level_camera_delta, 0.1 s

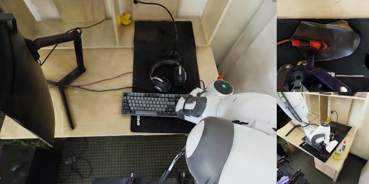R 300 906 300, 0 100 -1, -5 -1 -100, 89. Camera 936, 0 89 45, 100 0 0

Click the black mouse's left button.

R503508506500500500500
